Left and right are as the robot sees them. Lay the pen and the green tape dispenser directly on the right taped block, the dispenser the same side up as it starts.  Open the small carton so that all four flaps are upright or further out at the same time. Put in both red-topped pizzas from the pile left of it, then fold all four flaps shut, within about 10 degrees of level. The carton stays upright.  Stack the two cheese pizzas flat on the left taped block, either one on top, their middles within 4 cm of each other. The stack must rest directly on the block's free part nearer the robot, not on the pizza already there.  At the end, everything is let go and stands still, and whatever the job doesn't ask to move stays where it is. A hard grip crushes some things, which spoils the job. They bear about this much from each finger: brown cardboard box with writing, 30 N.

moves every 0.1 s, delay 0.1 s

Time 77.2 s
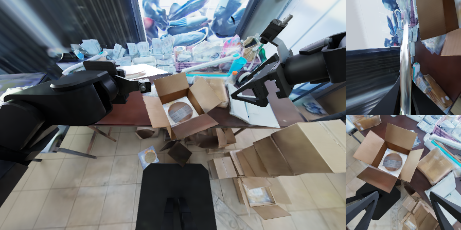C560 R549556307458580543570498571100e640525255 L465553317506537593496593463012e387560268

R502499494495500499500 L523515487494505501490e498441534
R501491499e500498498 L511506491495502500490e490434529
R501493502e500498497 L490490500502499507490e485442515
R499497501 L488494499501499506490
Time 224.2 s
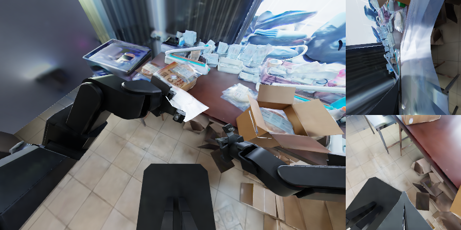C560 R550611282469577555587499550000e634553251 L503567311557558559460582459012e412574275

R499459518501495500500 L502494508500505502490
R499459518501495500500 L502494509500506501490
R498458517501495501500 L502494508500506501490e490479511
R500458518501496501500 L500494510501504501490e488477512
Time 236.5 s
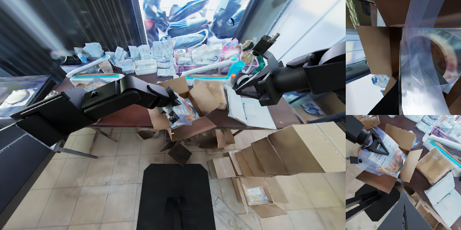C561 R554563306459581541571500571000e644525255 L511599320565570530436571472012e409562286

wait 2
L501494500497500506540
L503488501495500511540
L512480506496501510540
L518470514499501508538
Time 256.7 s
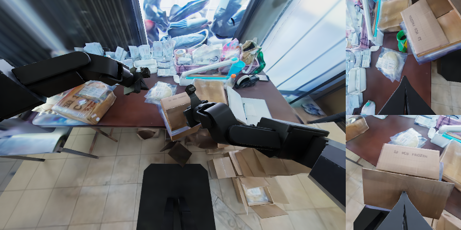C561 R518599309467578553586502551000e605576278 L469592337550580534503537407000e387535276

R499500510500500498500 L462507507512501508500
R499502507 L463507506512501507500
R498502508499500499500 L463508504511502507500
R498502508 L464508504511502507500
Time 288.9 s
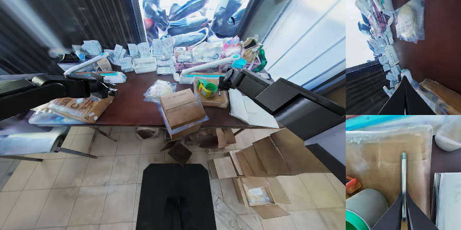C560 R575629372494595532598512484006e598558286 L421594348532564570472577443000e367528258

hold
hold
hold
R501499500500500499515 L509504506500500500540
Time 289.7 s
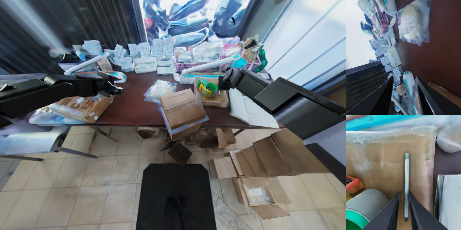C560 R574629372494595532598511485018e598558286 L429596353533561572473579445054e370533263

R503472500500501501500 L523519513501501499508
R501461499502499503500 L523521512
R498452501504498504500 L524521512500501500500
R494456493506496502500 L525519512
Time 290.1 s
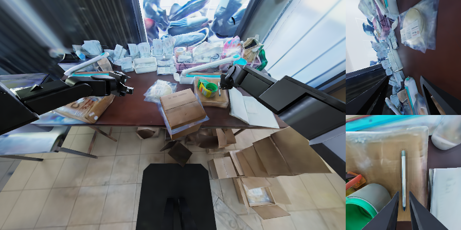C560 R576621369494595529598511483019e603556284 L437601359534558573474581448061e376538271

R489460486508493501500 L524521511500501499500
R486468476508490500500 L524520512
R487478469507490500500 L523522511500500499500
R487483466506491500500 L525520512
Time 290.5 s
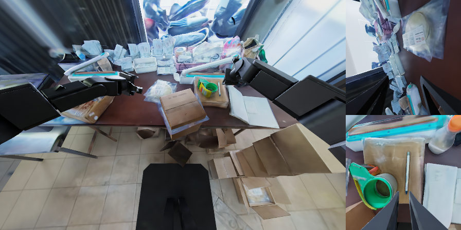C560 R573610362493593537599511492019e611553278 L446605365536556575475583450061e383544277

R488479468506491499500 L524522511500500500500
R487476469507491499500 L524520512
R488477468507491499500 L524521511500501500500
R487481465506490499500 L524521511
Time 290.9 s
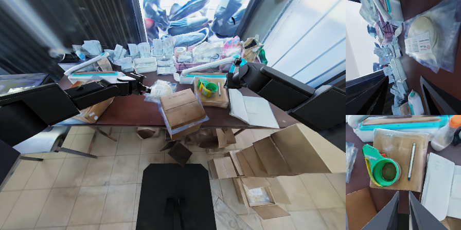C560 R570604351492590543600508503019e618552270 L455610371537554576476584452061e391549283

R488480466506491499500 L523522511500500499500
R488479466506491499500 L524521511
R488480465506491499500 L523523510500501500500
R489482467505492499500 L522519510
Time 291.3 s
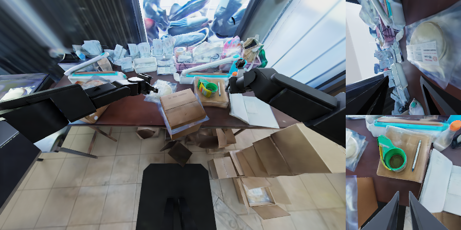C560 R567598340490586550599505513019e624550263 L464615376538551577477586454061e399554288

R489484471504492499500 L518519508499500500500
R490487476504493500500 L515516506
R494492483502496500500 L509513501
R497493484501497499500 L508512500500500501500
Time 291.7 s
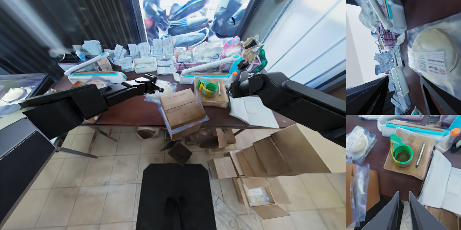C560 R564594332487584553598503520019e627548258 L469619380539551577478586454061e406557292

R496492486502496499500 L509511501
R496492485502496500500 L512513500
R497494486501497500500 L512511499
R497494487 L509510499500501500500
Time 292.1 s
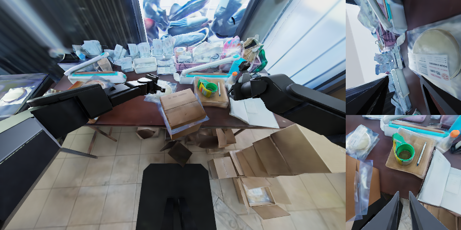C560 R563592329486583554597502523019e628547257 L472620382538550578478587455061e409558293

R497493488501497500500 L508510499
R497494487502497499500 L509512498
R498495488 L510511498
R496497490 L508508497
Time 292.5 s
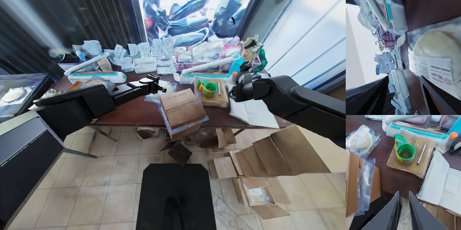C560 R562591327486582556597500524019e629547256 L473621383538549578478587456061e411559293

R498497493 L505507496
R500497494 L504507496
R499497494 L504507496
R499497494 L504507496
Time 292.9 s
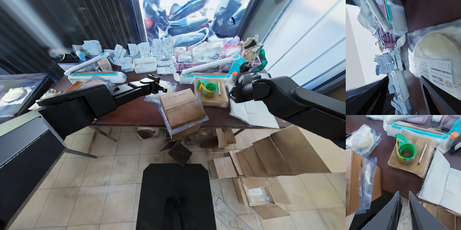C560 R562591326486582556597500524019e629547255 L473622383538550578478587456061e412559294

R499497494 L504505496
R500498496 L503503498
R501498498
R500498500
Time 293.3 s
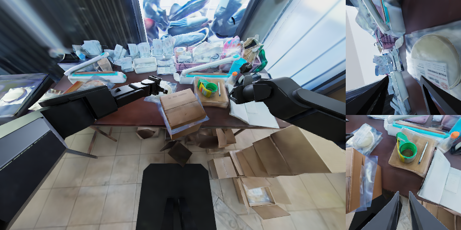C560 R562591325486582555597500525019e629546255 L474623382539550577477586455061e413560294

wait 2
L504508502
L506515503
L506520502
L501513500
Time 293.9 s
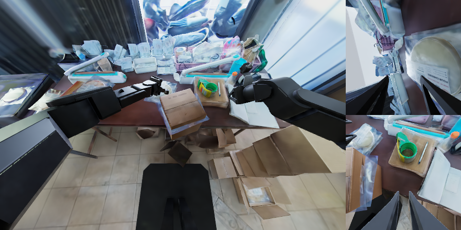C560 R562591325486582555597500525019e629546255 L478627383540550577477587456061e416561294

L497509502
L498507503
L501510502
L502510500
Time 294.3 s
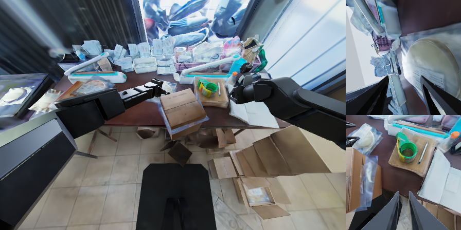C560 R562591325486582555597500525019e629546255 L478631383539550577477587456061e420563295

L500507501
L498506501
L498506501
L499508500
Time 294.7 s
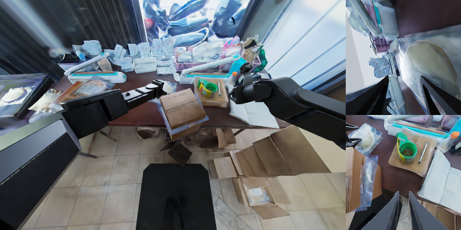C560 R562591325486582555597500525019e629546255 L478633384539549578478587456061e422564295

L498507499
L498505498
L498504497
L498504497
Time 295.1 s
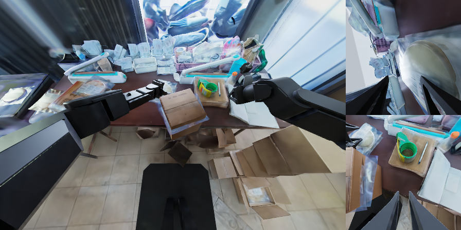C560 R562591325486582555597500525019e629546255 L478634384539549578478587456061e422565294

L498504497
L498504497
L498504497
L498504497
L498503497
L498503498
L498503498
L498502498
L498503498
L486502491
L474502484
L466503478
L459503480
L458504480
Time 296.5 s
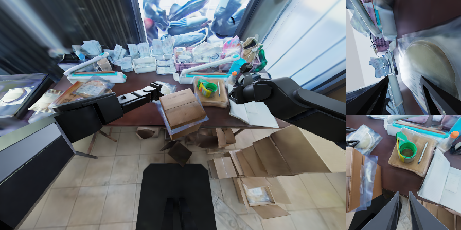C560 R562591325486582555597500525019e629546255 L472633378541549577478587457061e414565291

L459505479
L460508477
L460510476498498502500
L461512475496497503500
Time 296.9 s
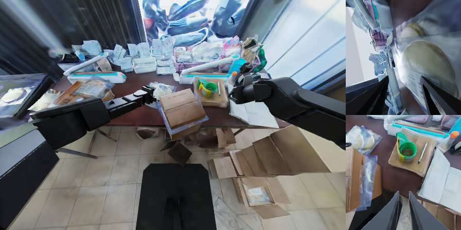C560 R562591325486582555597500525019e629546255 L461635371541548577479587456061e404564285

L462511475495497503500
L463511474494497503500
L462512472494496504500
L462511470493495504500
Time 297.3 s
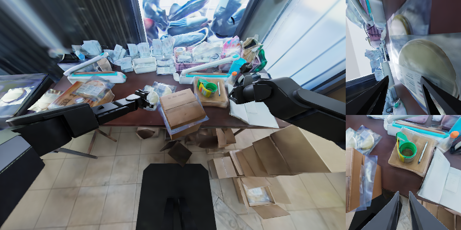C560 R562591325486582555597500525019e629546255 L452636364538552577477585453061e396563280

L463511468492496503500
L464509466492496503500
L465509466492496504500
L469505467494497503500
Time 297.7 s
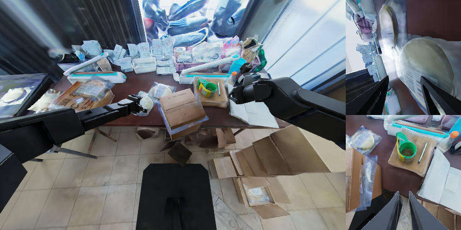C560 R562591325486582555597500525019e629546255 L440638353531560574477580445061e387559272

L471505467494496502500
L472505465493496502500
L474505467493497503500
L480505475494498502500
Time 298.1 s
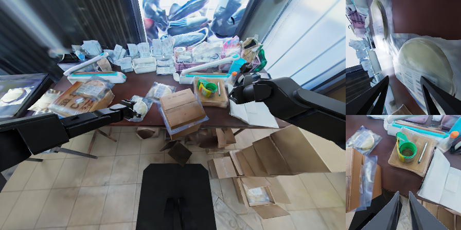C560 R562591325486582555597500525019e629546255 L431638343527565571477576439061e380556267

L484505479495498501500
L485505480496498501500
L484505479495498502500
L486505484496498502500
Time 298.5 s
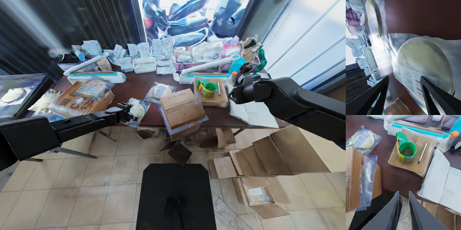C560 R562591325486582555597500525019e629546255 L429639339525567570477574437061e378554264

L488505486497498501500
L488505485497498501500
L487505484496498501500e495491497
L487505485496498501500e495491497
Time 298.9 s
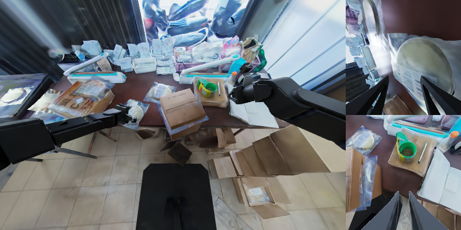C560 R562591325486582555597500525019e629546255 L427639336524568569478573436061e376553262

L487505486496499502500
L487505487496499502500
L487505489496499502500
L488505491497499502500
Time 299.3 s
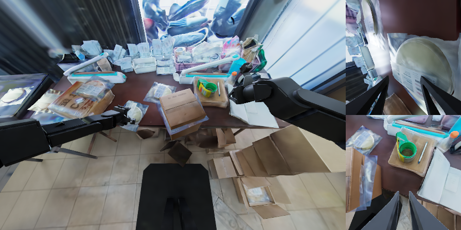C560 R565591331485582555596500527019e634546262 L428639337523569569479572434061e379551264

L489505492497499502500
L489505492497499502500
L489505493497499502500
L489505493497499502500
L489504493497499501500
L489504493497499501500
L489504493498498502500
L490504494498498502500
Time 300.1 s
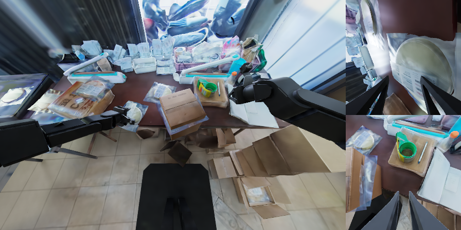C560 R565591331485582555596500527019e634546262 L428639337522569568479572434061e379551264

L490505493497499501500
L490505494497499501500
L490504488498499502500
L491504483498498502500
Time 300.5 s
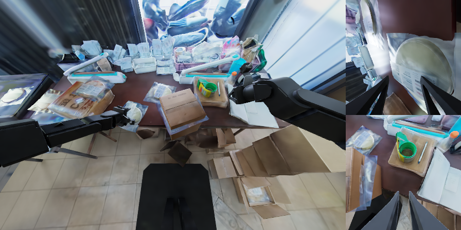C560 R565591331485582555596500527019e634546262 L428639336522569569479572434061e378551264

L492504478497499501500
L495504476
L496504477
L498504476
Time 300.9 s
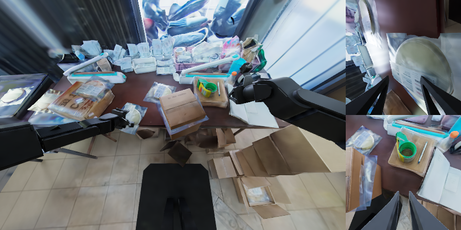C560 R565591331485582555596500527019e634546262 L427639331521570568480572433061e377550262

L497504482
L497504488
L496490492
L496476494
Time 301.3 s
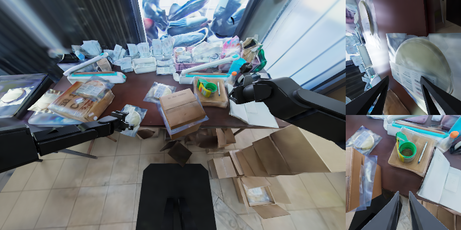C560 R565591331485582555596500527019e634546262 L428639327521571567479570432061e376548260

L496463499
L498451511504499499500
L501457519506500498500
L502469519506500498500
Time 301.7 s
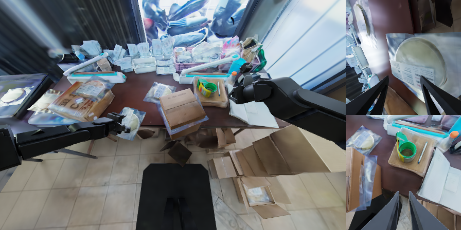C560 R565591331485582555596500527019e634546262 L426633322520575563477566428061e373544257

L499479517505499499500
L499479517505499498500
L499480517505499498500
L498480517505498499500
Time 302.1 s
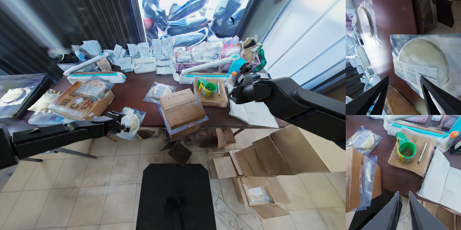C560 R565591331485582555596500527019e634546262 L427632322520575563477566429061e373542257

L498483514504499499500
L499489508
L499495503
L500497501
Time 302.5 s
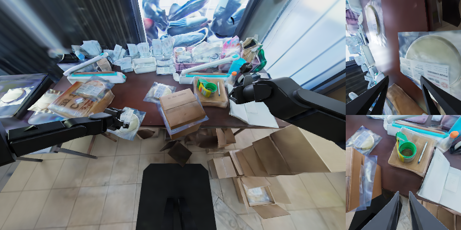C560 R565591331485582555596500527019e634546262 L426628325520573566478569431061e372541257

L500498502
L500498501
L499498501
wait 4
L500501486507495499529
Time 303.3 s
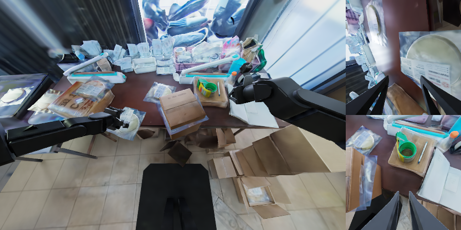C560 R565591331485582555596500527019e634546262 L426628326521572566479569431061e372541256

L499503472513491498529
L502518447509493498516
L502524441508493498500
L503518449510492497500
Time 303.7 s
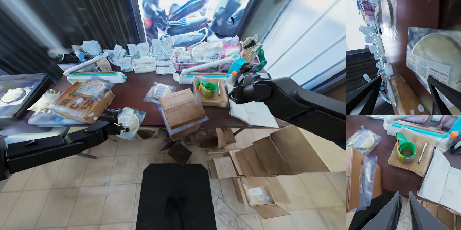C560 R565591331485582555596500527019e634546262 L424624318511551585491586450089e372546251

L504519451510492497500
L506530457511496497500
L508541464512499497500
L505550470512499500500
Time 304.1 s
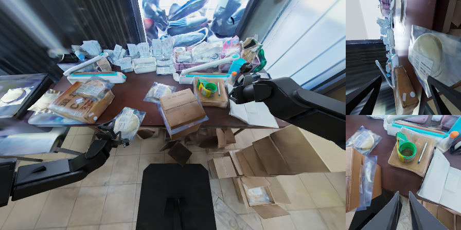C560 R565591331485582555596500527019e634546262 L424627306506528596500596472089e375557245

L501552473512499501500
L500545485512500502500
L499541493510499502500
L500527507505499502500
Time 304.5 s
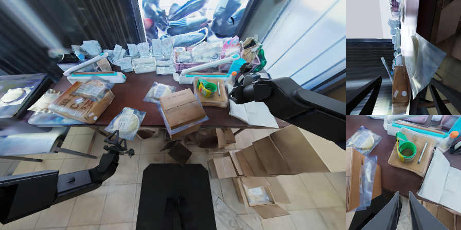C560 R565591331485582555596500527019e634546262 L424640302505507600502600493089e384574243

L504518515499500503500
L505507520
L509502523
L511504518
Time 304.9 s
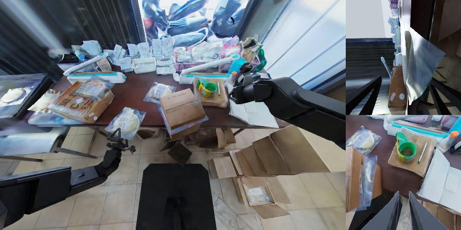C560 R565591331485582555596500527019e634546262 L422644308504508600499600492089e388578245

L512506506
L510506505
L509506506500501499500
L510505508
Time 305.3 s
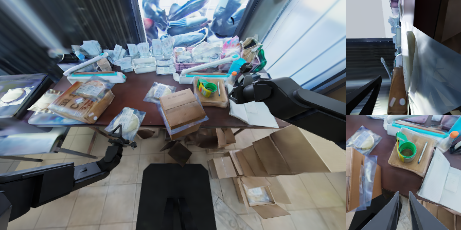C560 R565591331485582555596500527019e634546262 L423644313504507600499600493089e390578247

L511506507
L510505506
L509504506
L510505506
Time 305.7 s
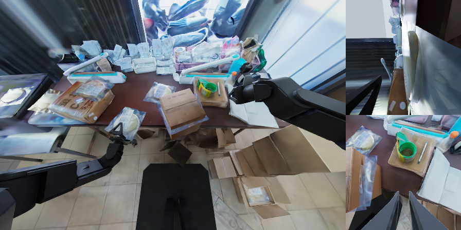C560 R565591331485582555596500527019e634546262 L423643316504507600499600494089e391579249

L510506503
L511506501
L510505499
L509505499
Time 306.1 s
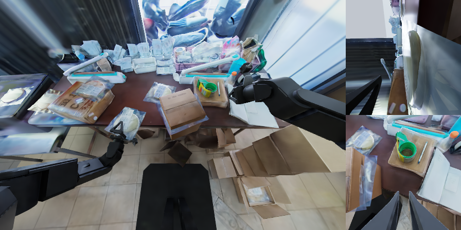C560 R565591331485582555596500527019e634546262 L423644318504507600499600493089e391579250

L510505499
L509505499
L508504499
L504502498
hold
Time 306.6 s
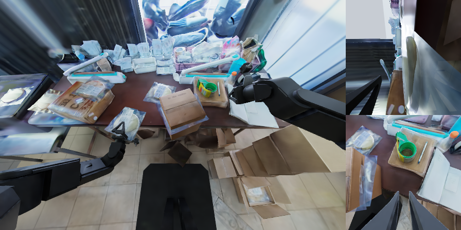C560 R565591331485582555596500527019e634546262 L425645317505507600500600493089e392580250

hold
hold
L501500500500501500460
L501500500500500500460
L500500500500500500460
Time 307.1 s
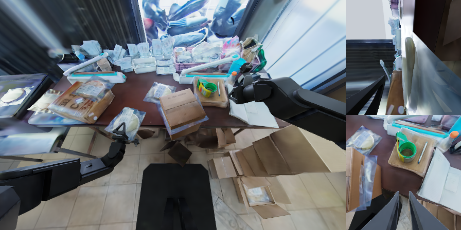C560 R565591331485582555596500527019e634546262 L425645317505507600500600493064e392580250

L502499500500501500460
L500499500500500500462
L500499500500500500479
L500499500500500500490
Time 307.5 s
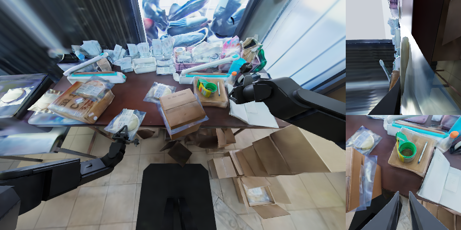C560 R565591331485582555596500527019e634546262 L425645317505508600499600492011e392580250

L501498500500500500490
L501498500500500500490
hold
hold
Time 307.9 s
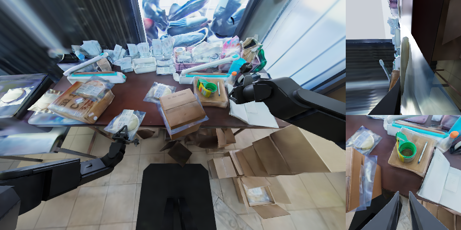C560 R565591331485582555596500527019e634546262 L425645317505508600499600492011e391579250

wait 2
L498485502
L496471505
L493460506
L486457507
L490458506
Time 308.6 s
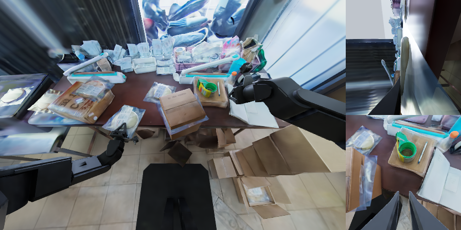C560 R565591331485582555596500527019e634546262 L424635319504509600499600491011e386572250

L494459506
L492459507
L486460507
L478463508
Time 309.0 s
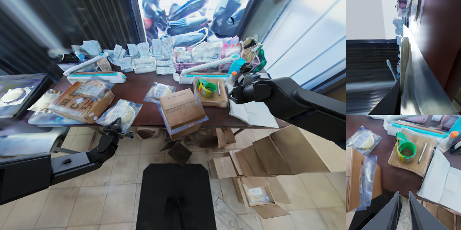C560 R565591331485582555596500527019e634546262 L423622321506509599500600491011e379562250

L473466508
L467472509500498501490
L463477509498498501490
L461483509498498501490
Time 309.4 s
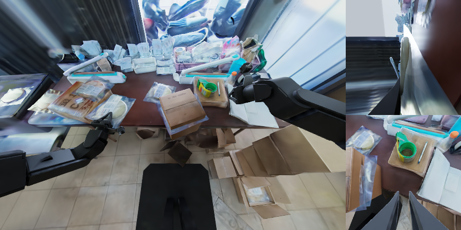C560 R565591331485582555596500527019e634546262 L413614323506512599501599488011e373552248

L459486509
L458491508499498502490
L453494508498497504490
L450492509499497505490
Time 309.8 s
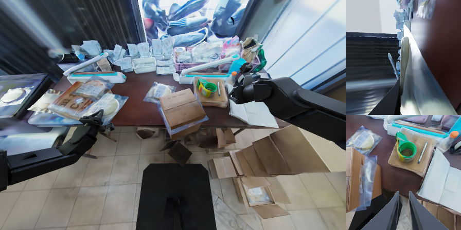C560 R565591331485582555596500527019e634546262 L404613325507515599503599485011e371546247

L450492509499496504490
L452492509499496503490
L452491508499497503490
L451491508499497504490
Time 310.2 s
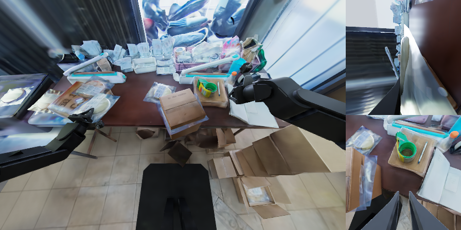C560 R565591331485582555596500527019e634546262 L389614328506520598503598480011e369542246

L449491508499496504490
L449490508499496504490
L450490508499497504490
L449489508500497504490
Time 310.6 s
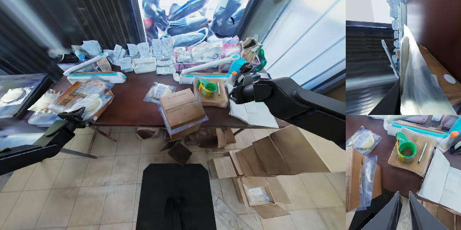C560 R565591331485582555596500527019e634546262 L375614330505524597503597476011e369540246

L448488508500496504490
L450489507499495504490
L457488506500496503490
L464488505500497503490
